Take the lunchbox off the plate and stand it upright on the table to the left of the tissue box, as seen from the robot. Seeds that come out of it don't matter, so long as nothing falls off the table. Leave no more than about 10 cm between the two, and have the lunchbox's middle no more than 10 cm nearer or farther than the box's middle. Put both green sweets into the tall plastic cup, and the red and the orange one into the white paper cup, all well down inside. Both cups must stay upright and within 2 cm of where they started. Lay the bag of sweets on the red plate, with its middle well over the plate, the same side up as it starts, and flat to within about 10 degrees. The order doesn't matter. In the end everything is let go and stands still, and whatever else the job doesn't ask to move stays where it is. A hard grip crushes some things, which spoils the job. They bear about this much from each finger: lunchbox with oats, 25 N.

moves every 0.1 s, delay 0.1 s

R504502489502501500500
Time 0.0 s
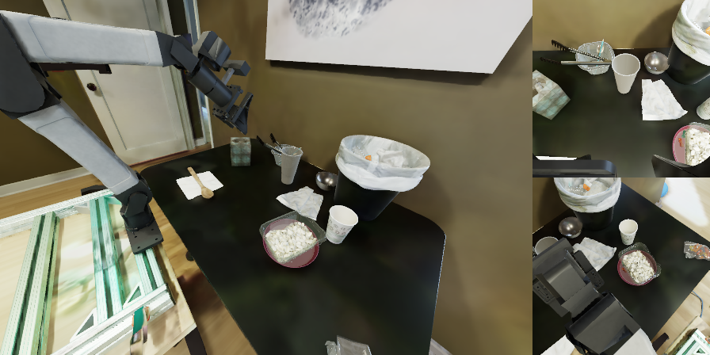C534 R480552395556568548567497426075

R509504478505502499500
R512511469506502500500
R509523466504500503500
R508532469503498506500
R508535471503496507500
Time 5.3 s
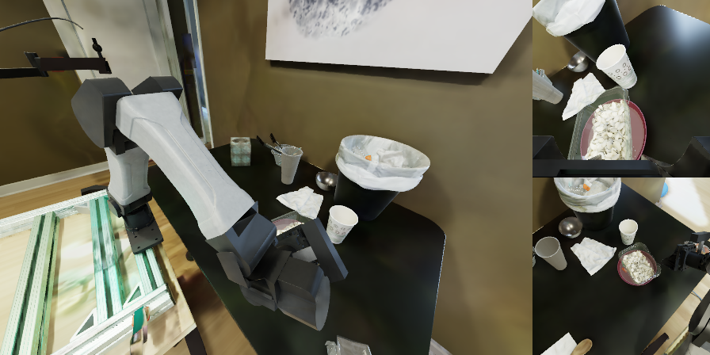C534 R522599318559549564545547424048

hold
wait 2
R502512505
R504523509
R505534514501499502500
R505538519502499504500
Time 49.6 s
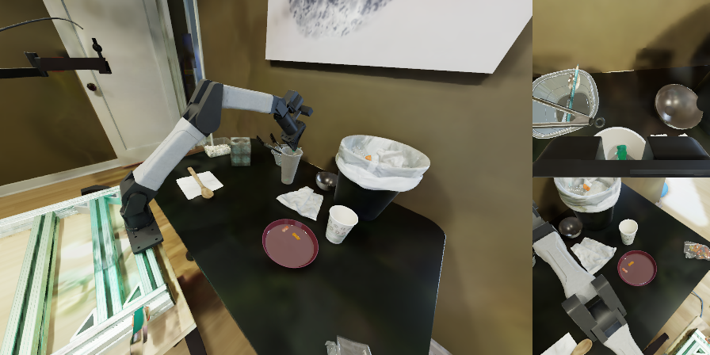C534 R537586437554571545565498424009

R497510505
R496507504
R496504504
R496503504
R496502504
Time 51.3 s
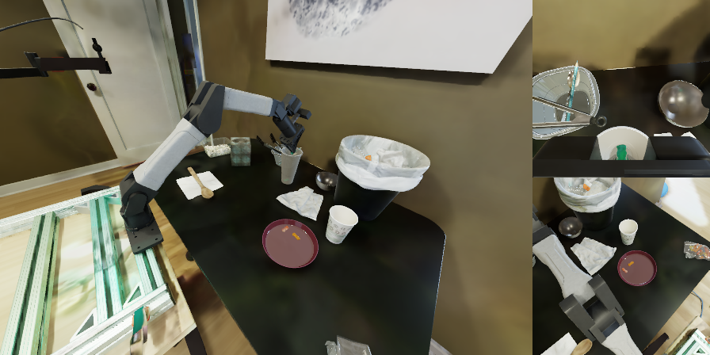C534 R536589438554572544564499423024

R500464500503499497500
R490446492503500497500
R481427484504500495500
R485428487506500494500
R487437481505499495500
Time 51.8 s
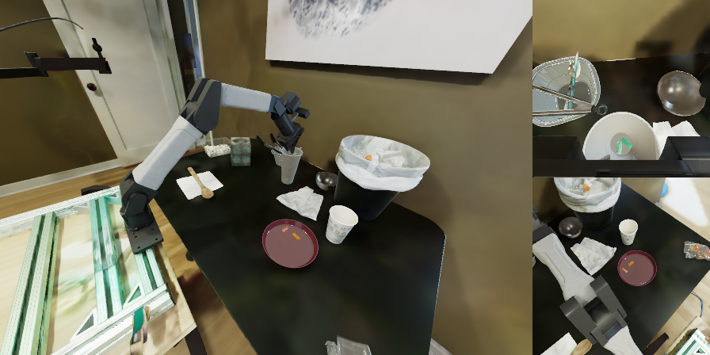C534 R532585435551575542564499423028

R487459473501498498500
R483485465497497503500
R486497458495497505500
R489497457495496505500
R490491459496495503500
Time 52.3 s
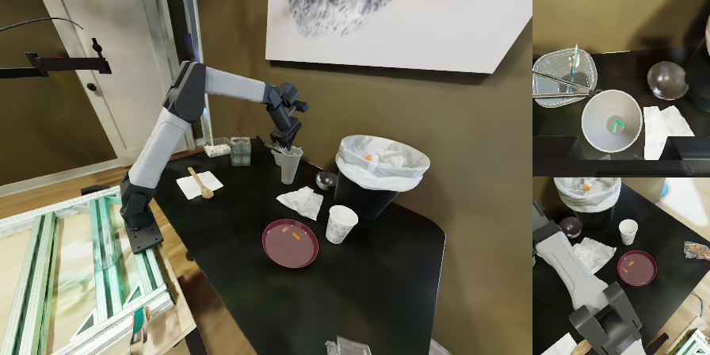C534 R526581423548579538564499423028

R489486462498494502500
R488484463498494501500
R488485462498494502500
R489488462497494502500
R490491462497494503500
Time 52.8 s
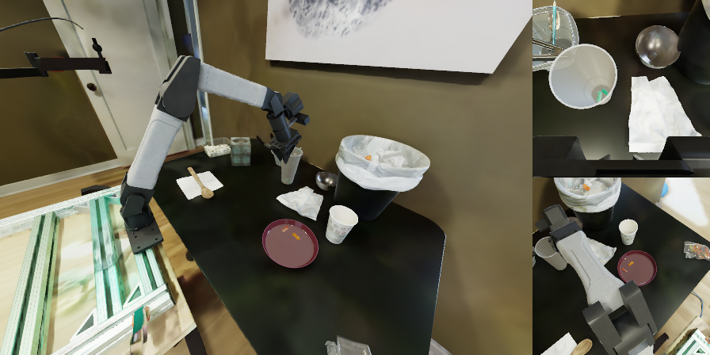C534 R520587405537587531566499425028

R491493463497493503500
R493496464497493503500
R495498464497493502500
R498501465497493502500
R500503466496493503500
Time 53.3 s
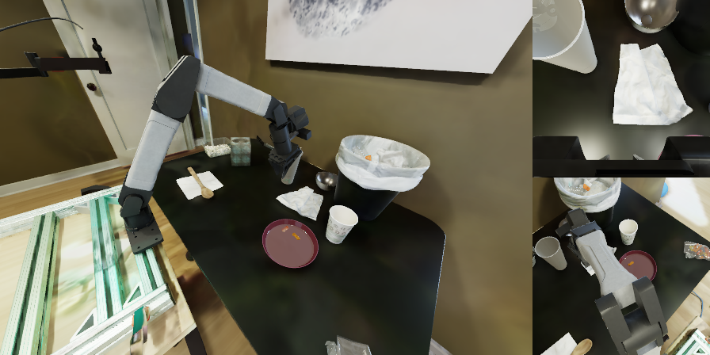C534 R517595389526593524569499427028

R505504468496494503500
R508510470496494503500
R512517472496494504500
R515521474496494504500
R517521474496494504500
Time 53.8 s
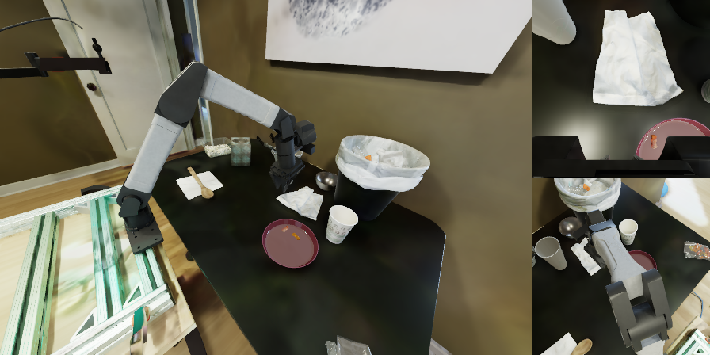C534 R518602375517597518571500430028

R518519475496494503500
R517517476496494502500
R515510482497495501500
R513507484497495501500
R514504486498496500500
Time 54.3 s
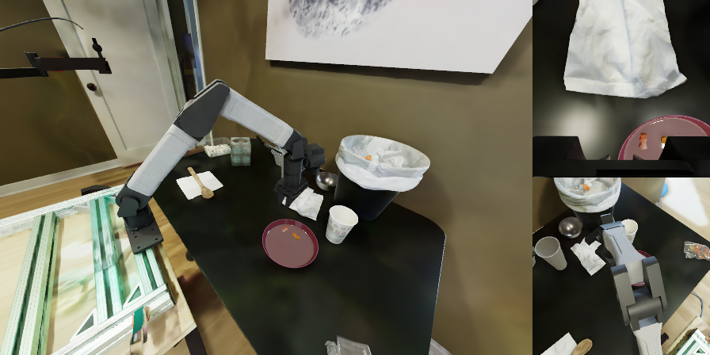C534 R520612367509599513574503433028

R514503486498497499500
R512502486498497499500
R511501488498497499500
R511499490498497499500
R511499491
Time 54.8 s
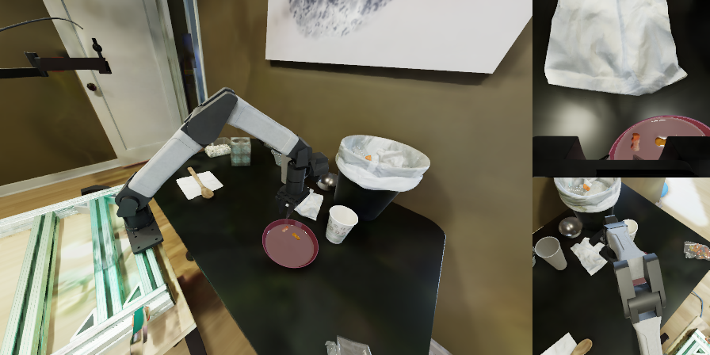C534 R521617363505599511575503434028

R511499491499498499500
R511499491
R511498492499499499500
R510495494
R510493496500498497500
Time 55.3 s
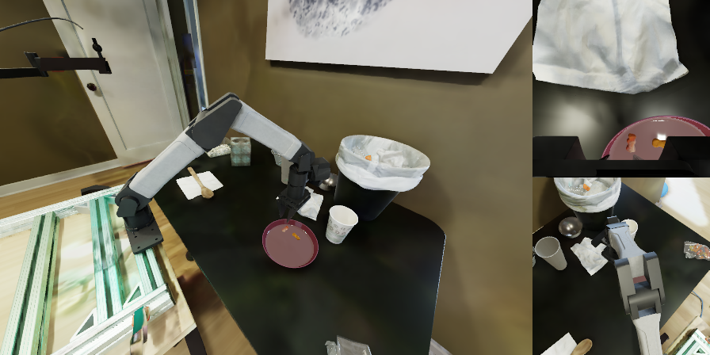C534 R522619361503600509576504435028

R510492496500498497500
R509492496500499497500
R509492497500499497500
R508493497
R505495498
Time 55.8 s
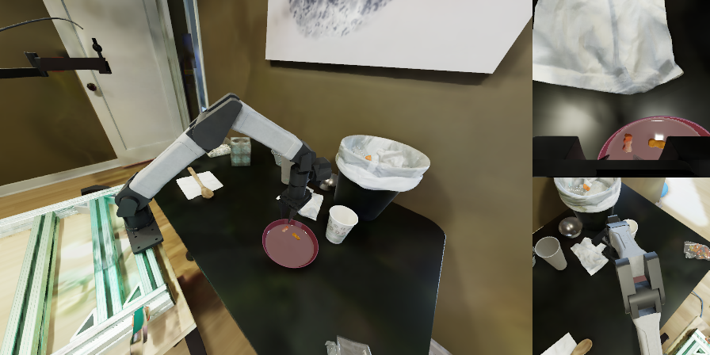C534 R524618360504600509576502435028

R502497499
hold
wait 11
R499506496
R498513493
R497514492
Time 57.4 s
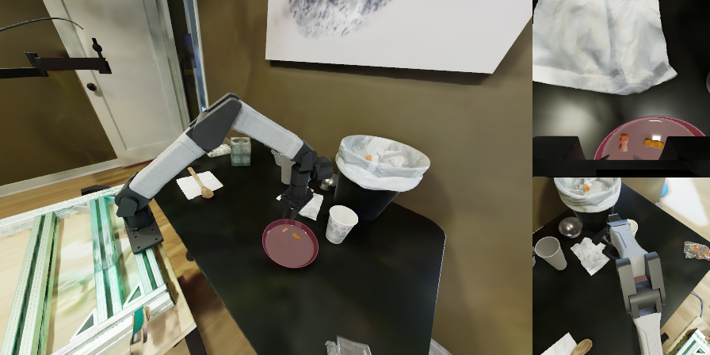C534 R525618360506599509577501436028

R491518492
R491519494
R491518496
R490518496500499503500
R491519496500499503500
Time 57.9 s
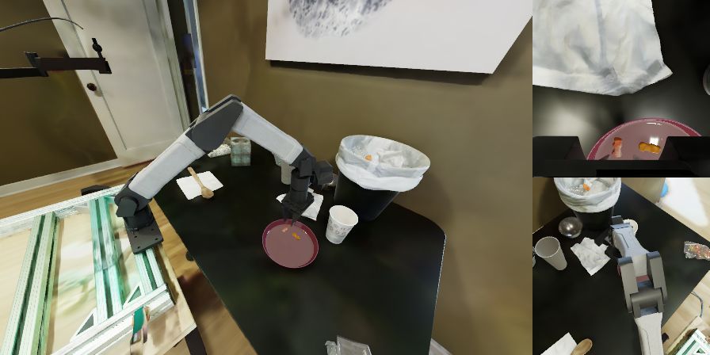C534 R526621358508599509576500435028

R491519497500499504500
R490520498500499504500
R490523498500500504500
R489525498499500505500
R487524498499500506500
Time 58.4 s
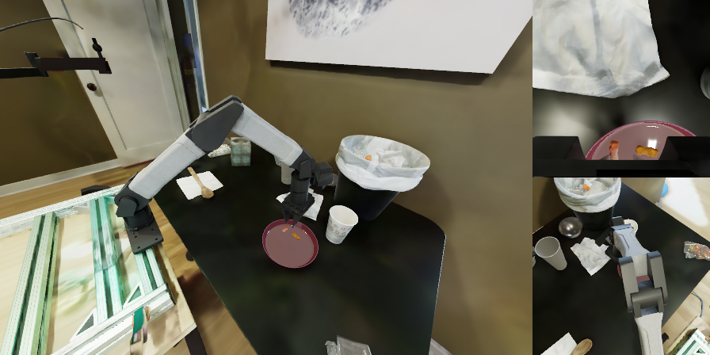C534 R527623357510599509576499436028

R487521498499500505500
R488517499500500504500
R489516499500500504500
R489515498500500504500
R489514499500500504500
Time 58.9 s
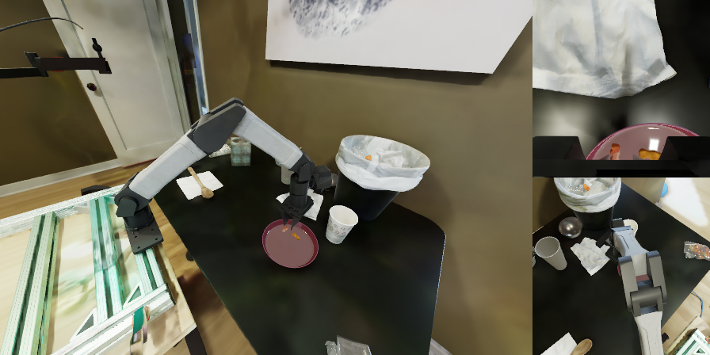C534 R526625357508599509576500436028

R490513499500500504500
R493509499500500503500
R497506500
R499502500
hold
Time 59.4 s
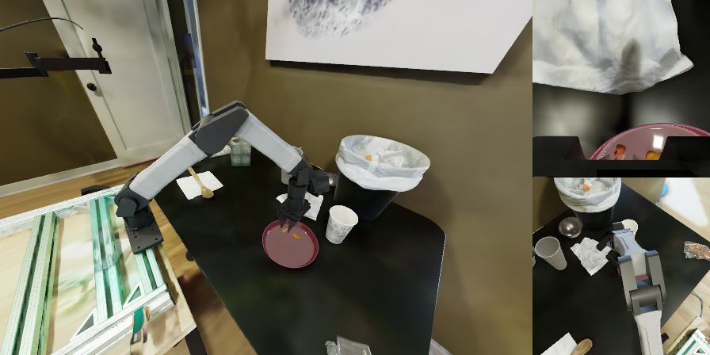C534 R523628357505600509576502436028

hold
hold
R500500500500500500479
R500500500500500500479
R500499500500500500492
hold
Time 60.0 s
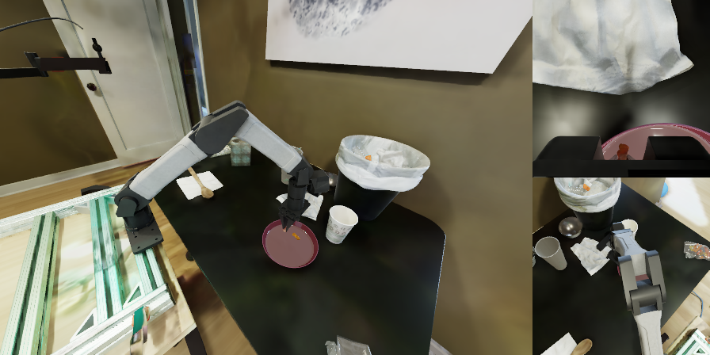C534 R523628357505600509576502435010

R503486501503502494500
R505472501506504489500
R503462501508507486504
R504453502510509484500
R508445504512511481500
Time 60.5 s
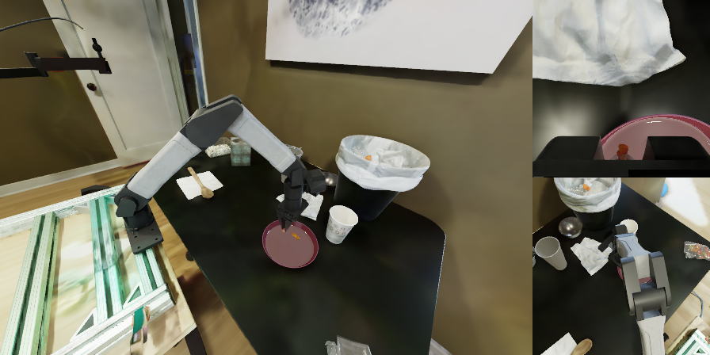C534 R522627356513598512574498433009

R510442505514511479500
R510444504515512480500
R510447504515512481500
R511449503515512481500
R513449503515512481500
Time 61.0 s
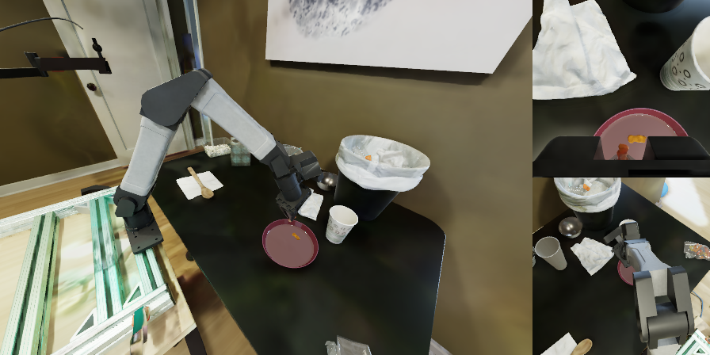C534 R528611356544587524561491421009

R514449503515512481500
R514449502516513481500
R513449502516512482500
R512450502516512482500
R515452502516512481500
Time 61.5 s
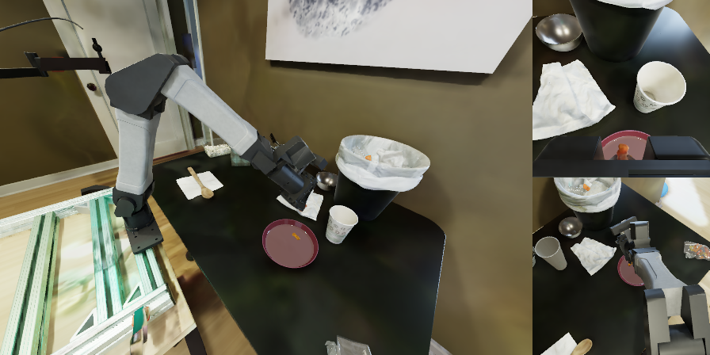C534 R536597356569567528545491411009

R516455501516512482500
R522459500514512485500
R527461499512512487500
R535466497508513491500
R543470496505514494500
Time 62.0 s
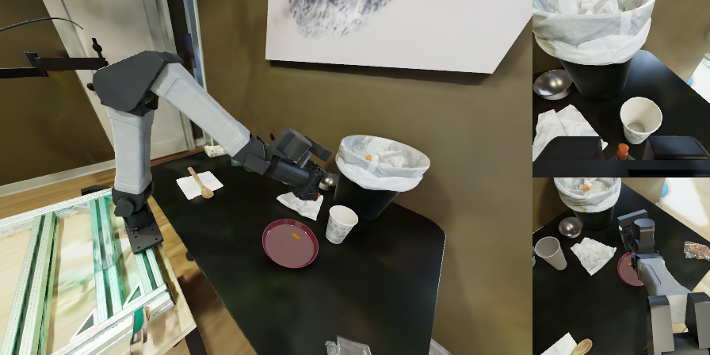C534 R546586356584548526531497405009

R549479495503514496500
R547487495502514498500
R544495496501514499500
R543499499501513498500
R534507502501509498500
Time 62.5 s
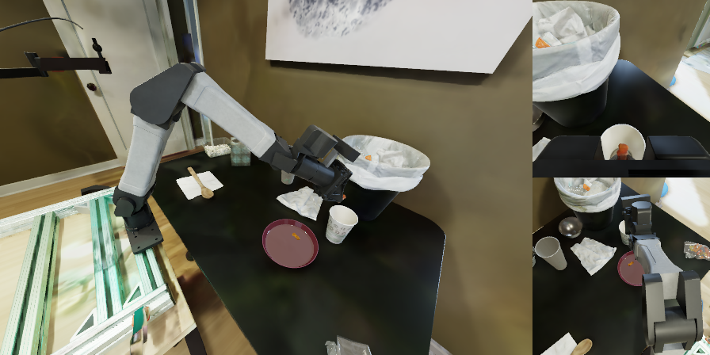C534 R563586352587547513516498401009

R525513504501506498500
R516511504501503498500
R514507505501502498500
R514501506501501497500
R515497506501501496500
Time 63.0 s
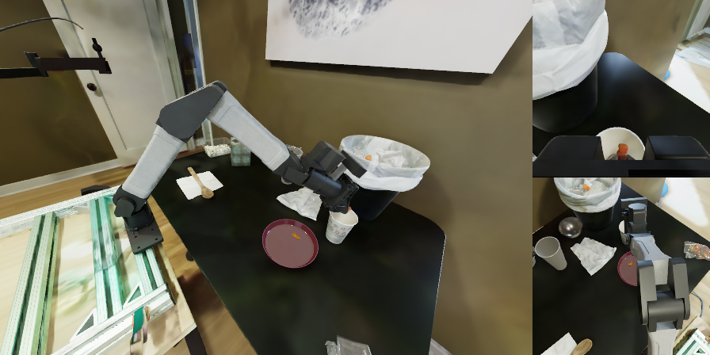C534 R569597352586550508511498401009

R513496507501501496500
R512495507501501496500
R512494507501501496500
R512494507501501496500
R511494507501500496500
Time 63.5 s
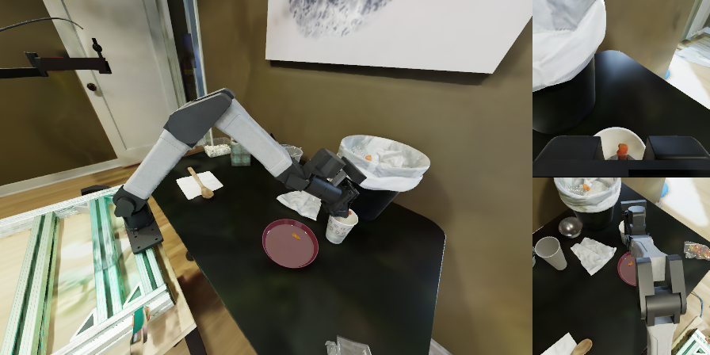C534 R571601352587549508511498401009

R511494507501500497500
R510492507501500497500
R510490507501500497500
R509487507501500496500
R509486507501500496500
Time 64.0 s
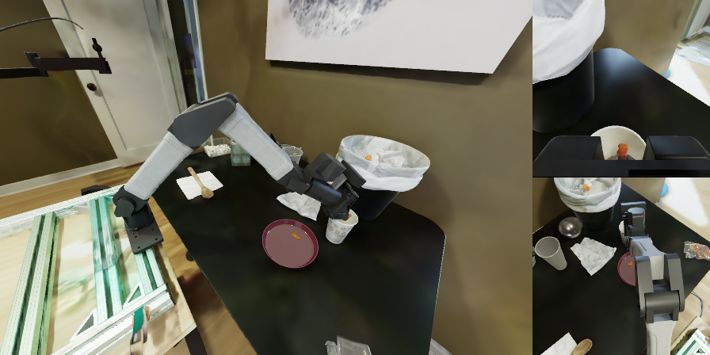C534 R571603352586550508510498401009

R509486507501500496500
R508487507501500497500
R507489507
R504493505
R501498502
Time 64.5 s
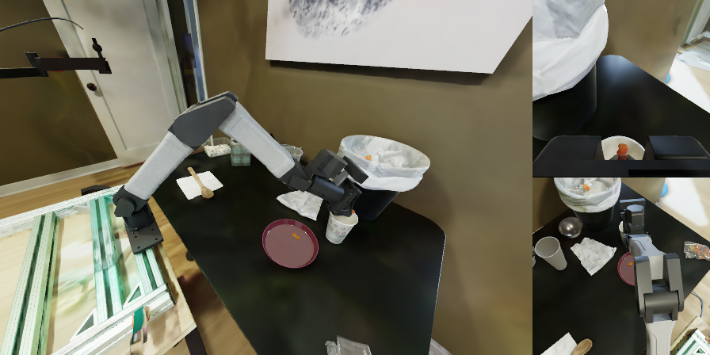C534 R574599354588546509511498401009

hold
hold
hold
hold
R501496500500500499518
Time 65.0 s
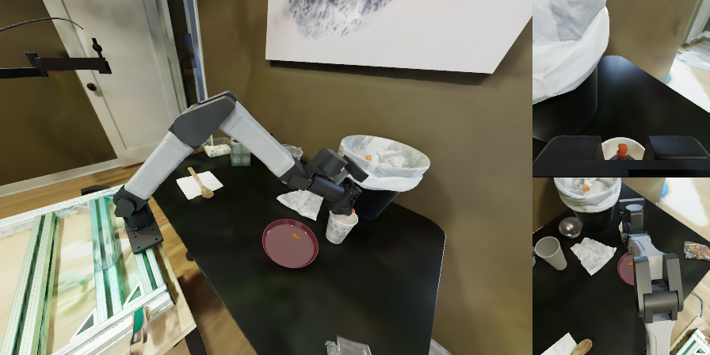C534 R574600354588547508510498401009

R501493500500500499518
R497475500500500498512
R493457499500500497500
R483448499501500495500
R476436499501500492500
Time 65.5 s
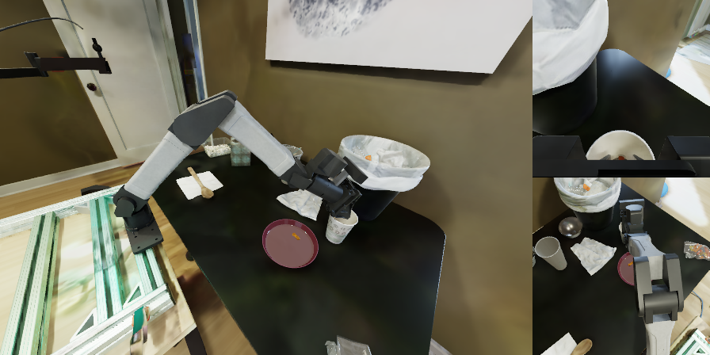C534 R571599353586550508510498401027

R472445499503504496500
R472464499504508502500
R471484499507512508500
R470494499508516511500
R471497498509518511500
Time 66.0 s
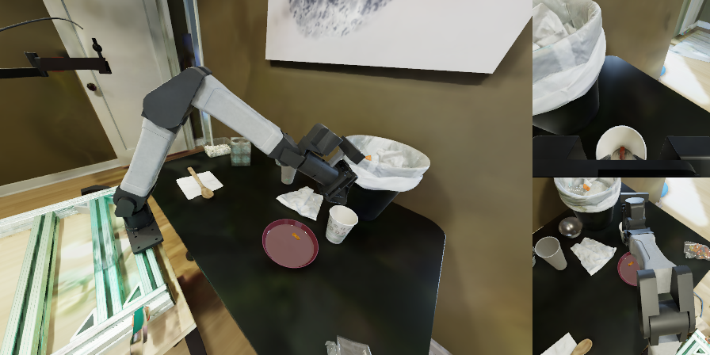C534 R561589353582557502500503400027

R474492497510519510500
R478492497510520508500
R482492497510520506500
R488491499509520506500
R490494500509520507500
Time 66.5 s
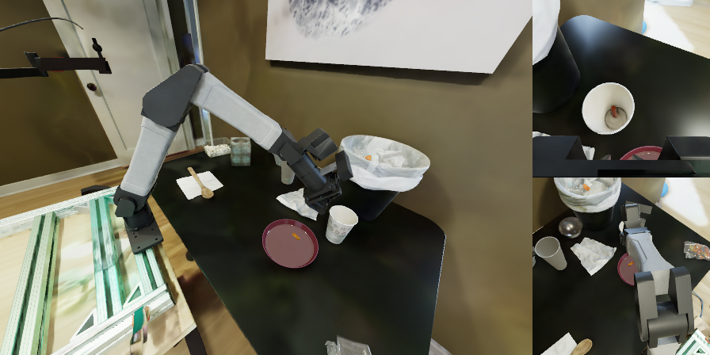C534 R550597352567574490477508403027

R495498501510520507500
R494509501510520509500
R491521501510520512500
R490524501510521513500
R492522501510521512500
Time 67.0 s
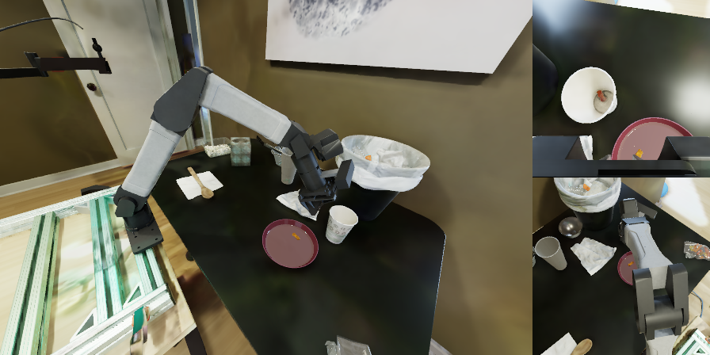C534 R544599352549586484452510413027

R494520501510521511500
R494520501510521511500
R494522501510521511500
R497515500508515506500
R497513500508514506500
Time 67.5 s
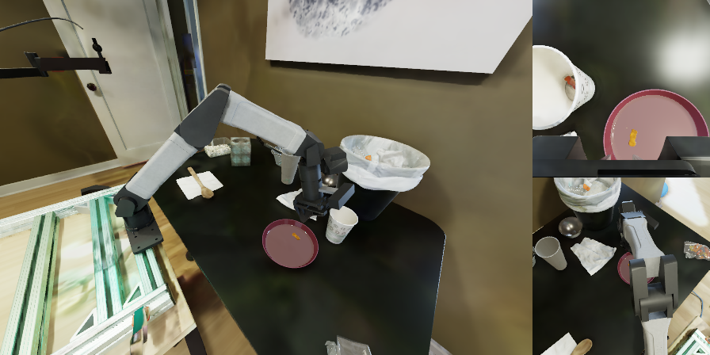C534 R540609353526595482431505428027

R496511501508513507500
R497512501508513507500
R498511500507510504500
R497509500506508504500
R497507501506507504500
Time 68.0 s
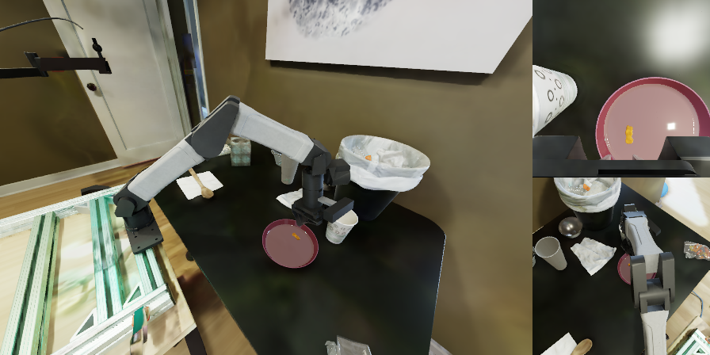C534 R538614353514598484420501440027

R497507501506508504500
R497509500506508505500
R496509500506508505500
R497508500506507504500
R498505500505505502500
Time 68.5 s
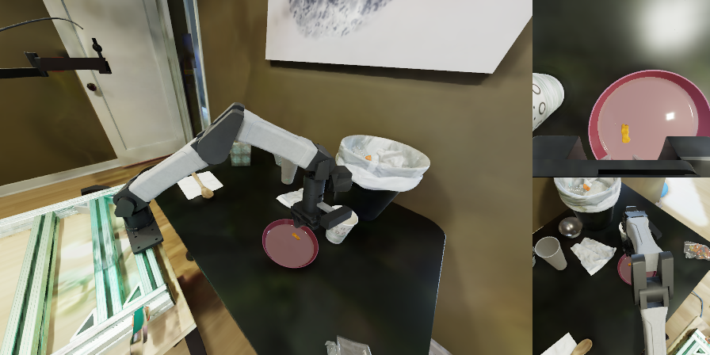C534 R536617353506599487416498446027

R500502500504503501500
R500500500503502501500
R500501499503502501500
hold
R499502499
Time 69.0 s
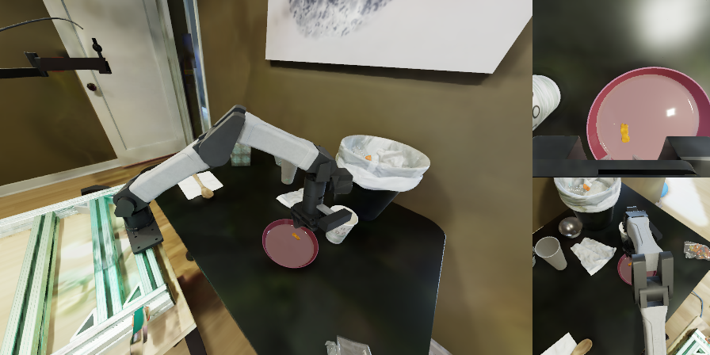C534 R536617354505599488415498448027

hold
hold
hold
hold
hold
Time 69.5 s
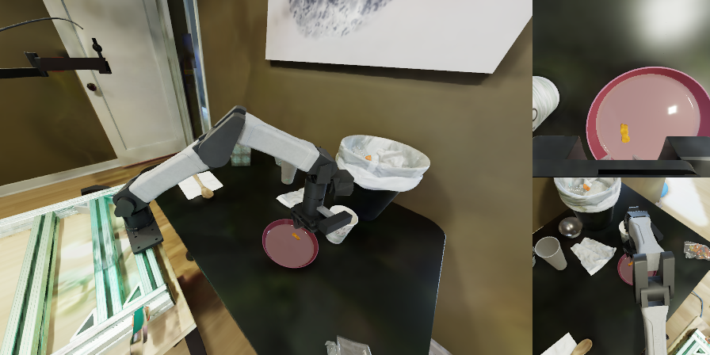C534 R536617353504599490414499449027

hold
R499509497
R499516495
R497517494
R492520495
R492519496
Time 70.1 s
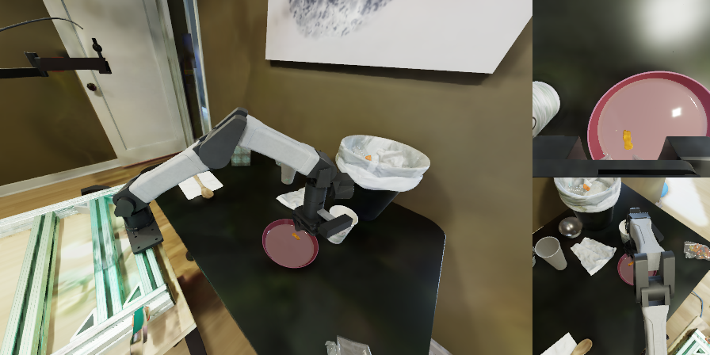C534 R537621352506599490413500450027

R494515498
R494514498
R495513498
R494513498
R493513499
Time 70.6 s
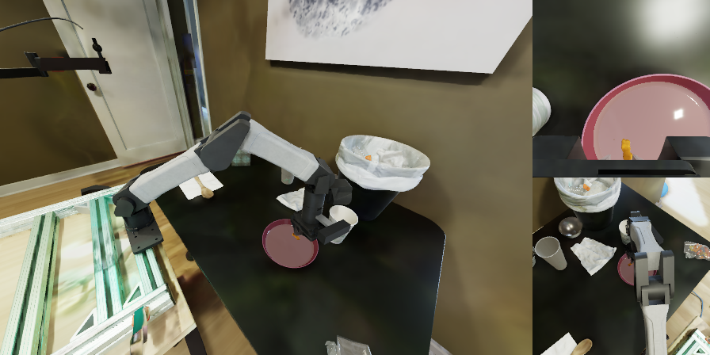C534 R537624352506599490413500450027

R493514499
R494513499
R494511499
R494508499
R494506499
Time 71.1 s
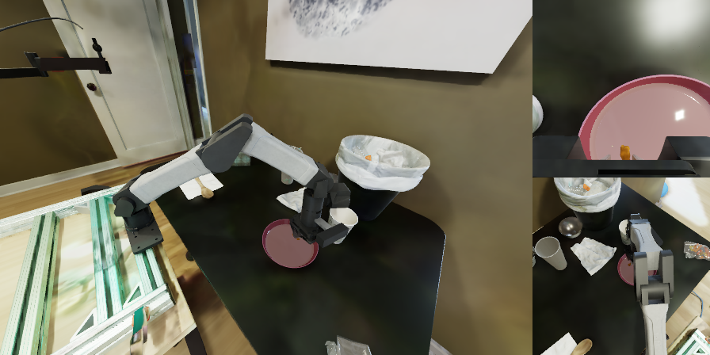C534 R537627352505599490413500450027

R495505499
R494505499
R496503499
R497501499
hold
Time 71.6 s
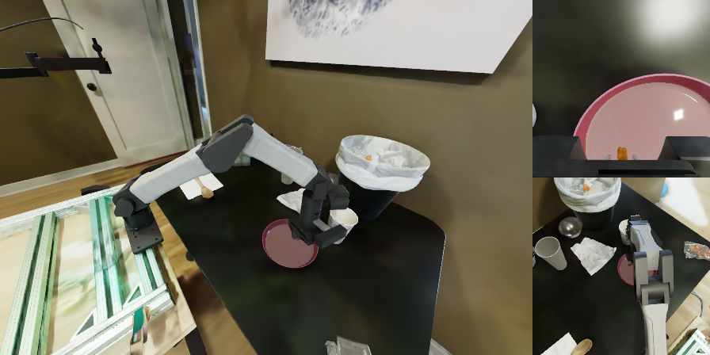C534 R536628352504599490413499450027

R498501499
hold
hold
hold
R498500500499500500480
R498500500499500500480
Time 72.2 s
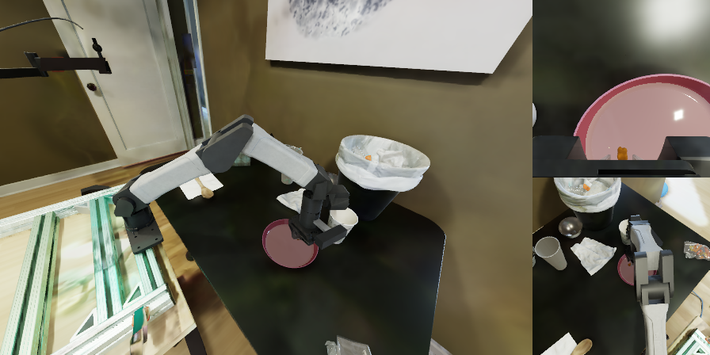C534 R536628351504599491414499449021

R501500501500500499491
R503500502
R505481502497497493500
R508462502494494488500
R508450501490490484500
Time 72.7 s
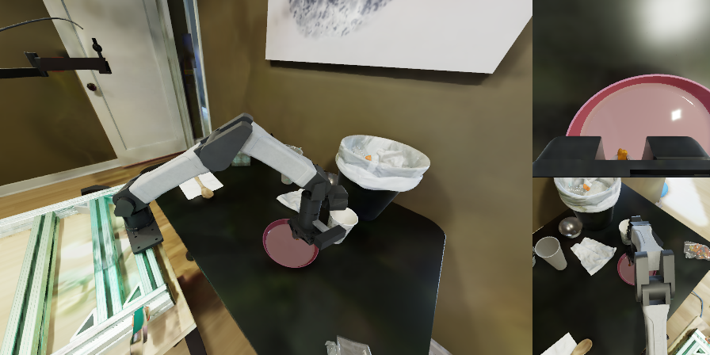C534 R535628351505599490415499448009

R510440500487487481500
R514435502486484479500
R513438501485483479500
R512445500484484481500
R510450498483484482500
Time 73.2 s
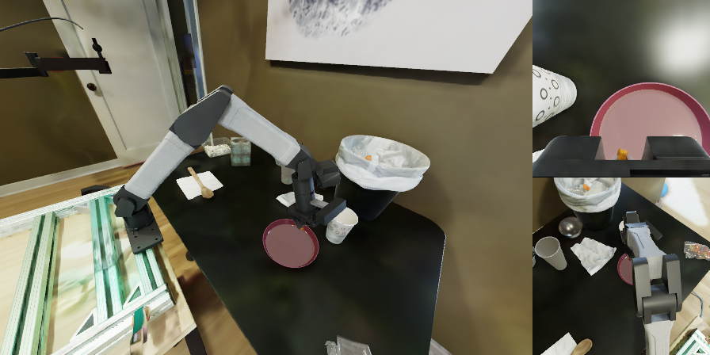C534 R537614351529594481426509434009

R512451499483484482500
R513449499483484482500
R514448499484484482500
R514447499484484482500
R513448500483484483500
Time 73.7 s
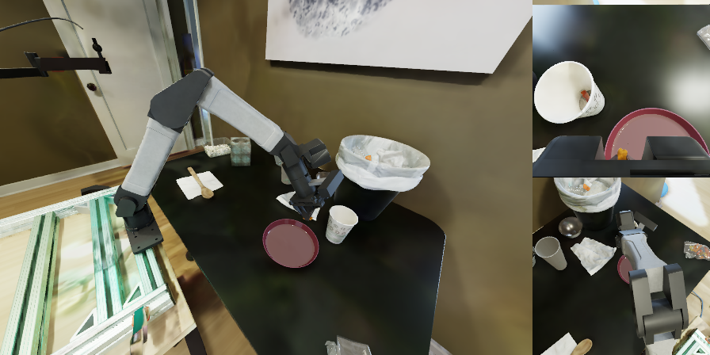C534 R543602351556579474446511417009

R513449501483484483500
R513451502483484483500
R512452502484484483500
R513455502484484483500
R514457503484484483500
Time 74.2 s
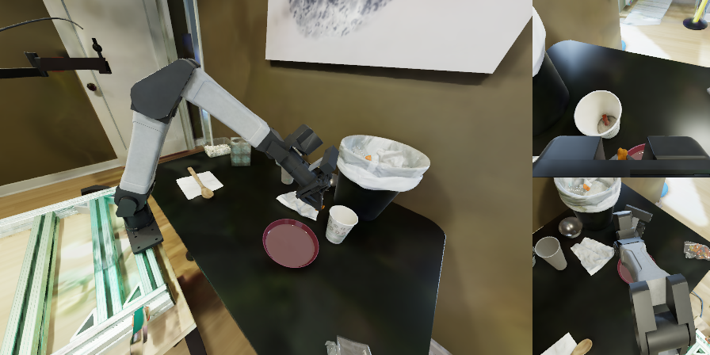C534 R549592351576560475464507407009

R520458505487481487500
R525459508491479491500
R535464510495475493500
R547465509498473492500
R547484509499475494500
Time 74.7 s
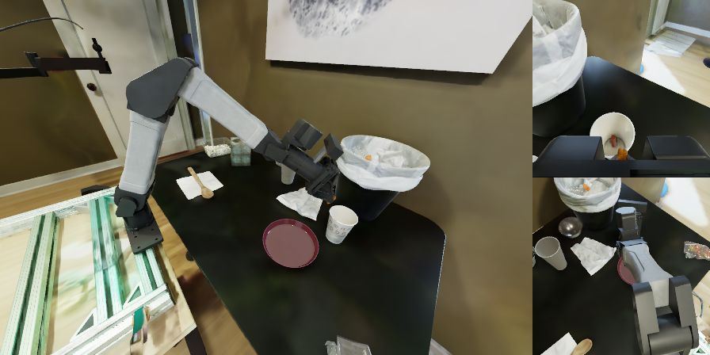C534 R558584351587548488488498401009

R540504512499477497500
R528519515500483499500
R521519514500489499500
R515505510501494497500
R515498507501497496500
